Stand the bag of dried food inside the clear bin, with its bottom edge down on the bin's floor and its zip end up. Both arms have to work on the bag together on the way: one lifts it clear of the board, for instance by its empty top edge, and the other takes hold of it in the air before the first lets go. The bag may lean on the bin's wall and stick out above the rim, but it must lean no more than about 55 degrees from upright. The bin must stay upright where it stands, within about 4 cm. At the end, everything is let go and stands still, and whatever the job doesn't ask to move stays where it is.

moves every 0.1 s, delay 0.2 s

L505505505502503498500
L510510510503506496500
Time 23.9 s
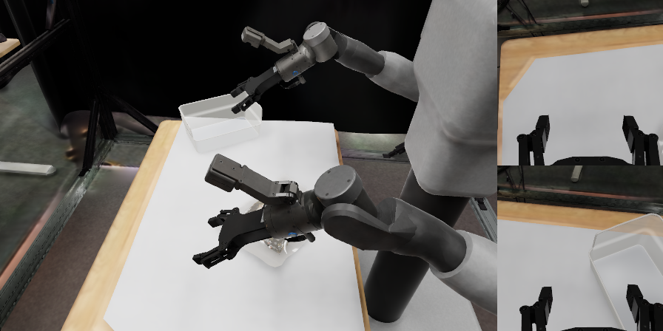C541 R483623453419558495493500600072e610615466 L475625342421559519523499597073e598617311

L517517514504509494500
L521521518506512492500
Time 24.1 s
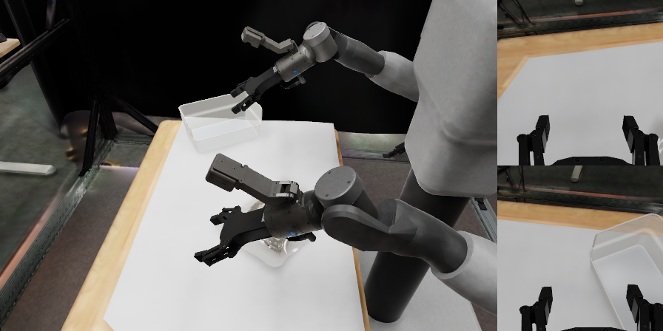C541 R483623453419558495493500600072e610615466 L477627345424560524528496596073e599616309

L514515510504507495500
L513515508503507495500e502492480
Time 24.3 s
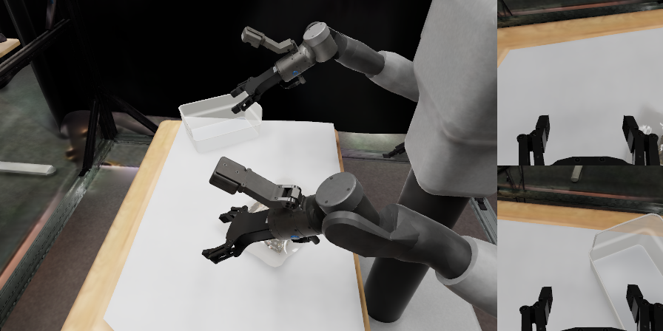C541 R483623453419558495493500600072e610615466 L481631349430563534536489593073e600615307

L519520517505511493500e500489474
L514518510502508495500
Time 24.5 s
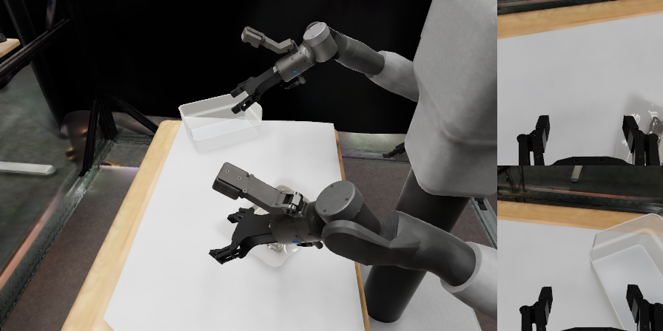C541 R483623453419558495493500600072e610615466 L483633352434563540540485590073e601613303

L514518511503507495500
L518522517506510493500
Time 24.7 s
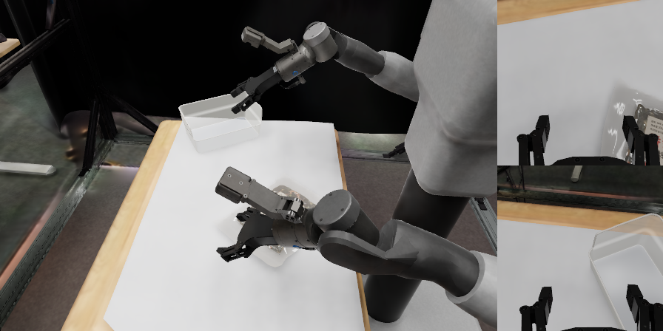C541 R483623453419558495493500600072e610615466 L487637354439565545545482587073e601612299

L515519512504508494500e496491483
L512518509503507495500e495491483
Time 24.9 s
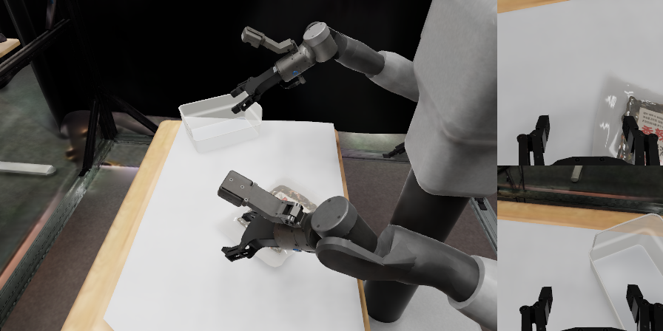C541 R483623453419558495493500600072e610615466 L490640358445565553551476583073e600610296

L512518510503507495500
L511518509502506496500
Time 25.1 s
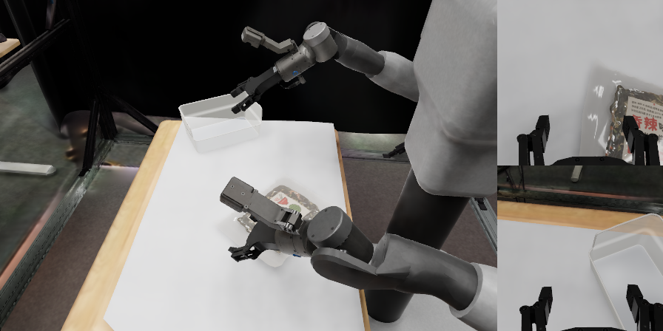C541 R483623453419558495493500600072e610615466 L493644360450566557554472579073e599609293

L509513509502505497500
L506509505501504498500
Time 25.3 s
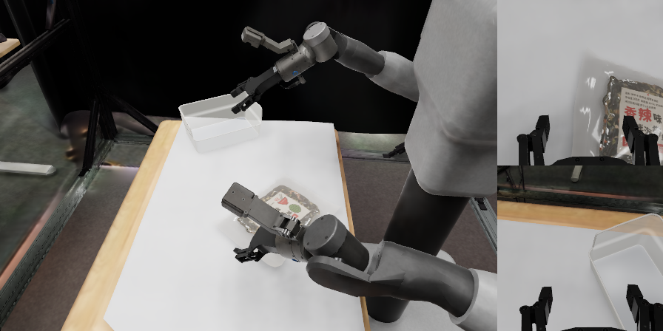C541 R483623453419558495493500600072e610615466 L495647362455566560556468576073e599608291

L504507504501503499500e495495492
L503507503501502498500
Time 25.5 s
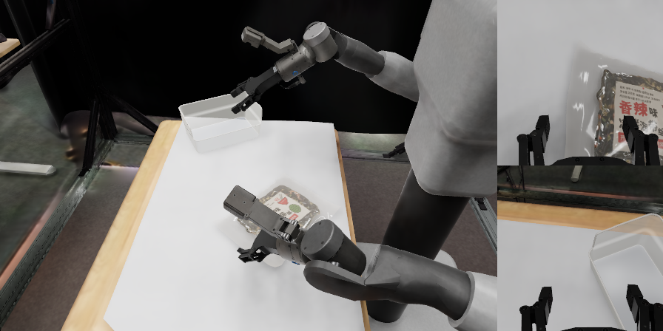C541 R483623453419558495493500600072e610615466 L497649363458566562558467574073e598607290

L504508502501502498500
L503506503
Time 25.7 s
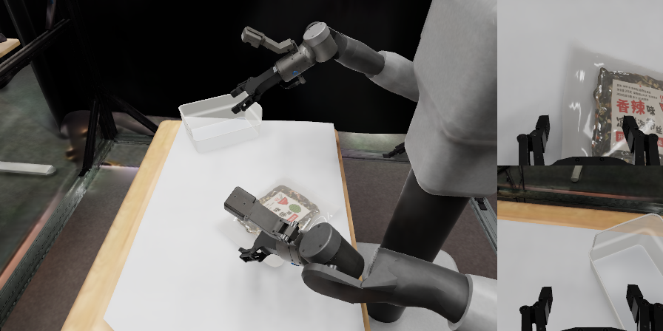C541 R483623453419558495493500600072e610615466 L497651364460566563559465573073e597606289

L503506503501502499500
L504507504501503499500
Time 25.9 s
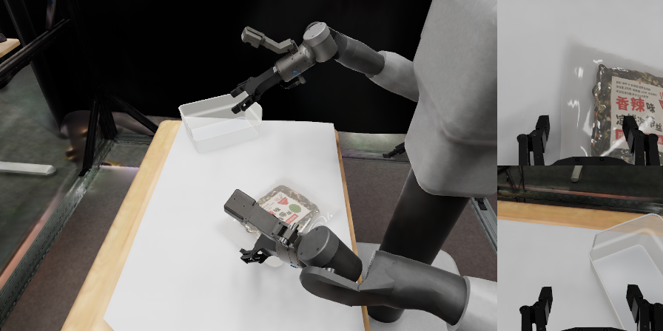C541 R483623453419558495493500600072e610615466 L498652365461566565559464572073e597606289

L502506502
L501503501
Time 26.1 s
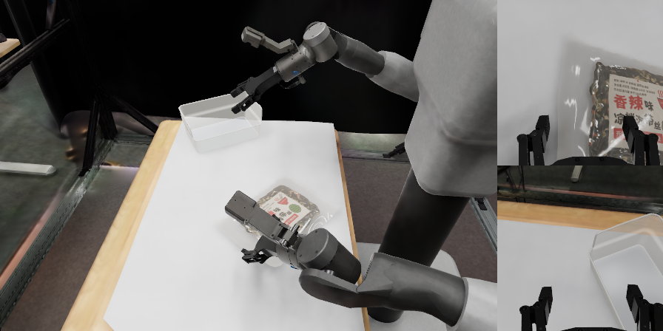C541 R483623453419558495493500600072e610615466 L499653366463565566560463571073e596606288

hold
hold
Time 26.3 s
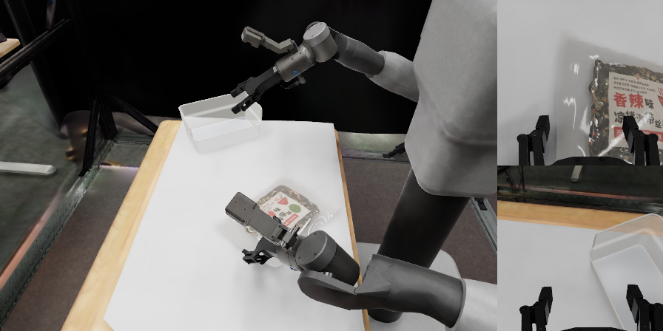C541 R483623453419558495493500600072e610615466 L499654366463565566561463570073e596606288

hold
L499503501500501499500
L498506501
L497507500
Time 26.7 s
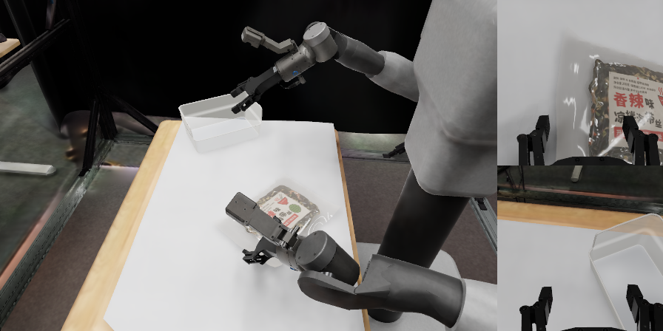C541 R483623453419558495493500600072e610615466 L499654366464565567561462570073e596606288

L498505501500501500500
L498505502
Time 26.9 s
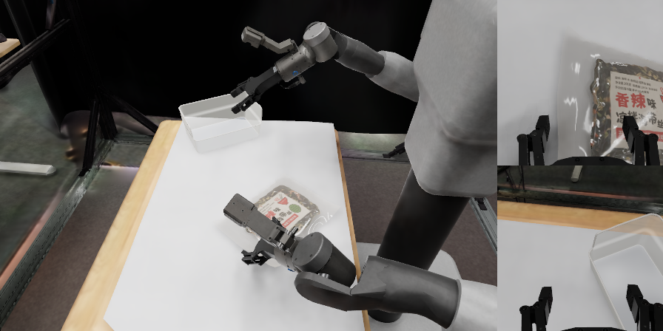C541 R483623453419558495493500600072e610615466 L498656366464566566561463570073e595606288

L497506501
L497507501500501500500
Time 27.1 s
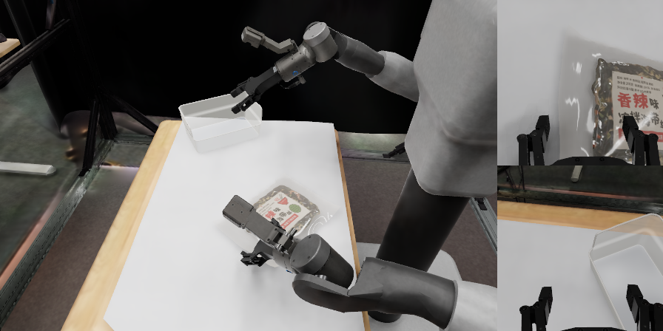C541 R483623453419558495493500600072e610615466 L498657366465566567562463569073e594606289

L497505502
L498505501
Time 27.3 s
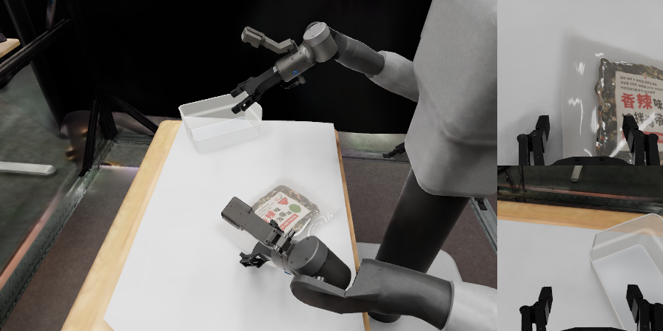C541 R483623453419558495493500600072e610615466 L497658366465566567562463569073e593606289

L500506500
L501506500
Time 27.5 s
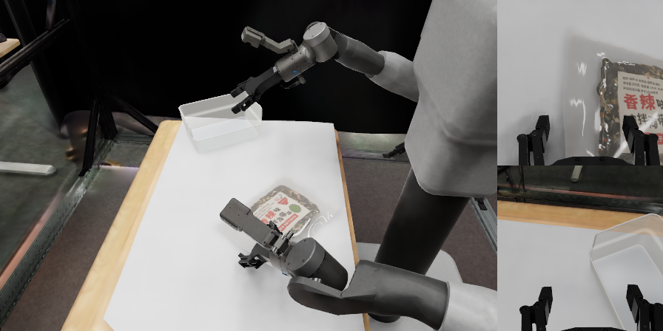C541 R483623453419558495493500600072e610615466 L497659367465566567562463569073e592606289

L501507501
L501508501
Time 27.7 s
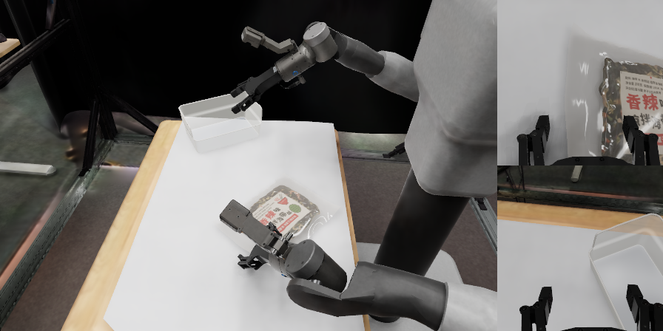C541 R483623453419558495493500600072e610615466 L497660366465566567562463569073e592606289

L501507501
L501508500
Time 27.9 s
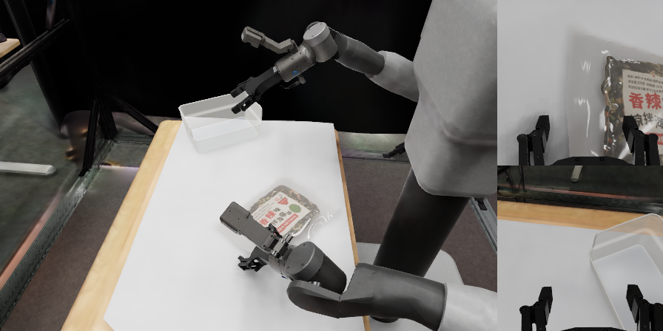C541 R483623453419558495493500600072e610615466 L497661367465565567562463569073e592607289

L500500500500500500500
L500500500
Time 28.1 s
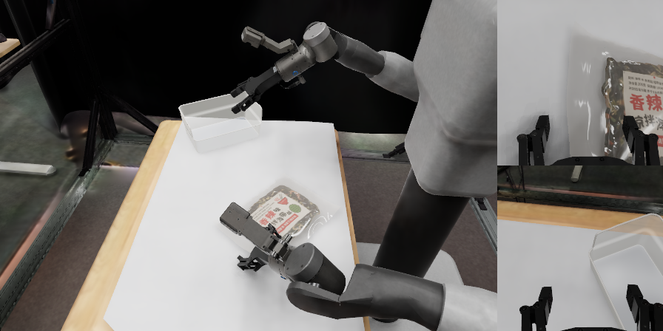C541 R483623453419558495493500600072e610615466 L496661367464564568563463568073e592607289

hold
hold
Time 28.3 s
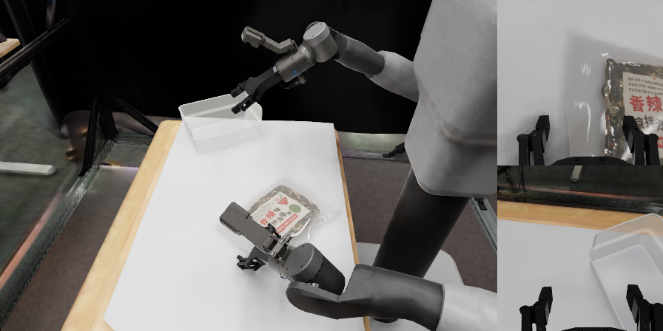C541 R483623453419558495493500600072e610615466 L496661367465565568563463568073e592607289

L505500504
L508500508
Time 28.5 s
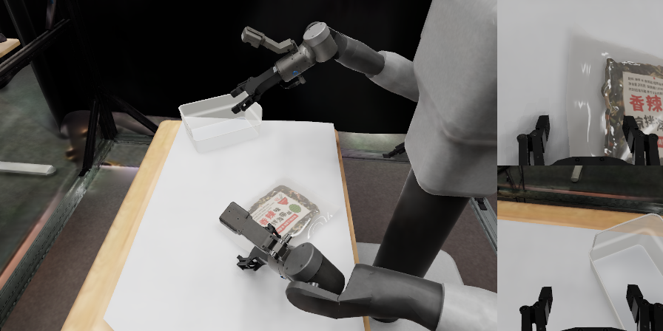C541 R483623453419558495493500600072e610615466 L496661367465565568563463568073e592607289

L510499510
L509499508
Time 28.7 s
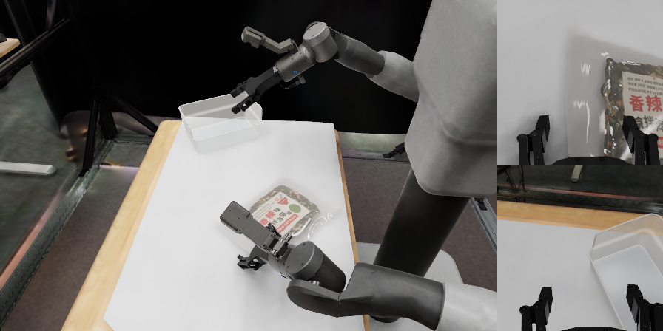C541 R483623453419558495493500600072e610615466 L497661368464565567563463569073e593607290

L506498505501500500484
L504497504501500500484
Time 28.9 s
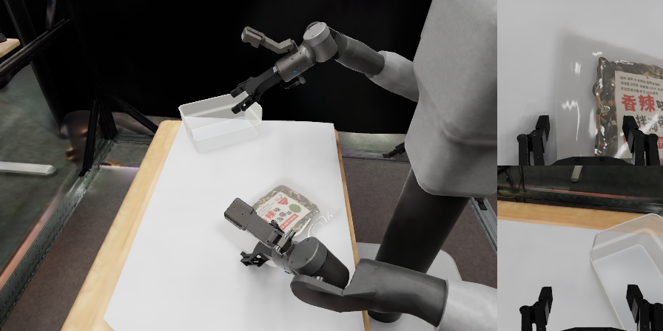C541 R483623453419558495493500600072e610615466 L499661370465565567563463569073e594607290

L502495502500500500473
L502494502500500500481
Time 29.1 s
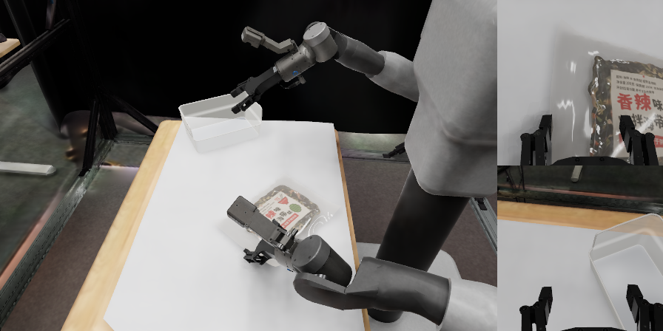C541 R483623453419558495493500600072e610615466 L500661370465565567563463569058e594607290

L502497502501500500473
L502499501500500500482
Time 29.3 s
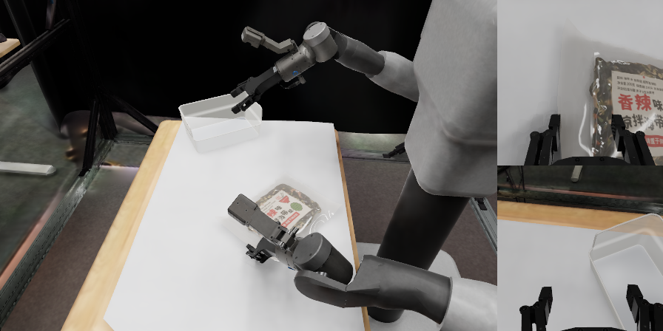C541 R483623453419558495493500600072e610615466 L500659371465565567563463569041e595607290

L502502501500500500475
L502504502500500500483
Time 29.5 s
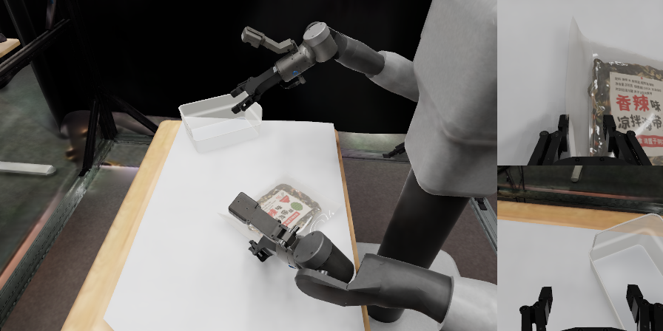C541 R483623453419558495493500600072e610615466 L500659371464565567563463568025e595607290

L502504502500500500483
L502502501501500499491
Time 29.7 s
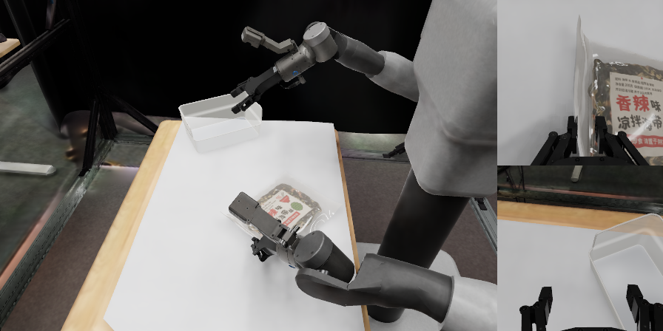C541 R483623453419558495493500600072e610615466 L500660371464565567563463569008e595607291

L501502499
L501502499
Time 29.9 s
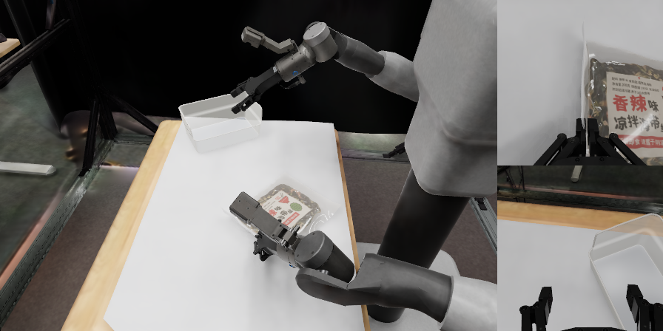C541 R483623453419558495493500600072e610615466 L500660372464564568563463568002e595608291

L501502499
L501502499
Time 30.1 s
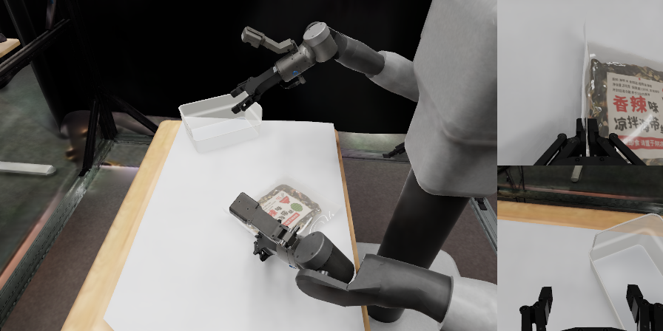C541 R483623453419558495493500600072e610615466 L500660372464564568563463568002e595608291

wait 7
R502492500501497500500 L503489502499502501498
R504483499502494500500 L505477504499505503498
R505470500503490501500 L506458510499509506498
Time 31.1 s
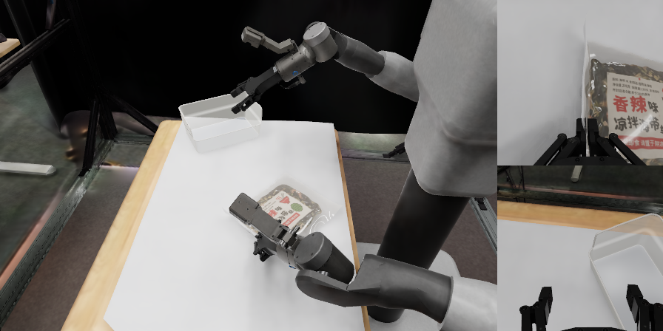C541 R484623452419559493491500600072e610614468 L501659372466565568563463568002e595607290

R507465499504487501500 L507447514499511508498
R508463500505487502493e492476544 L506441519499513510498
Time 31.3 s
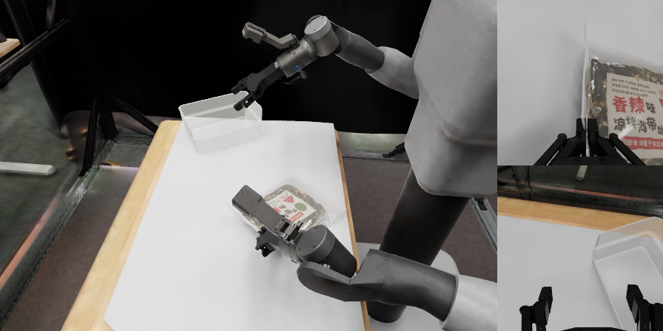C541 R485618451420559488484499599072e608612473 L503653373468565569568465565002e594606288

R508464498505487502493e493472544 L507443520499514510498
R509465498506488501493 L507445524499516511498
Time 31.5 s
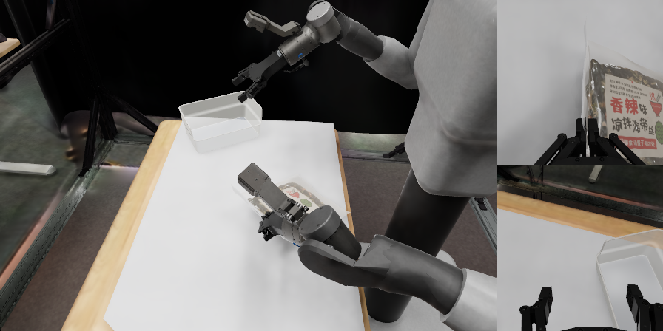C541 R487611451421558481474496597070e607608481 L505642376470564571575470559002e591604286

R509466497505488501500 L506447525498517511498
R509468497506487502494 L504451526498517512498
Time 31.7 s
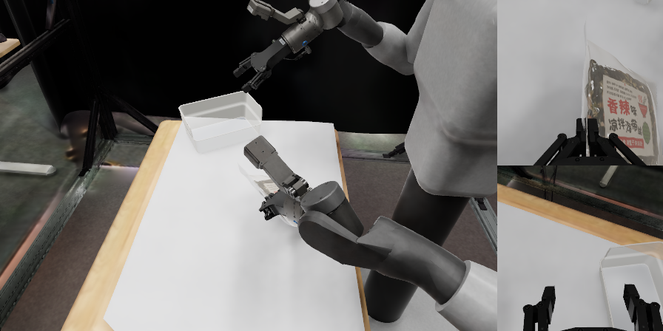C541 R489604450423559476465493593065e605602490 L507631381474563573583476550002e586602284

R509470496505487501500 L503454526498517513498e457482494
R509471494505487501494 L502458524498517512498e455478496
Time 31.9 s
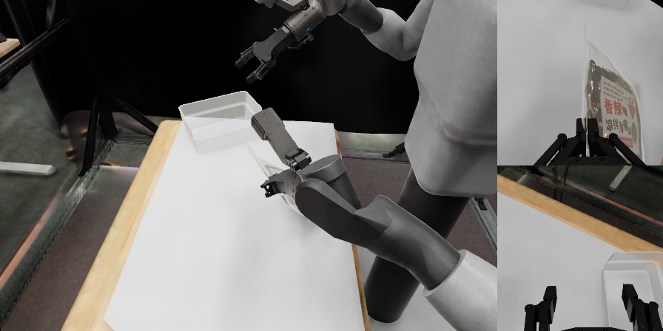C541 R491597449425559470456489589062e604595497 L508622386479563575590483540002e578599282

R509471494505487502500e500450532 L499459522498517512498
R510474493505487501494e503445530 L496461521498516512498
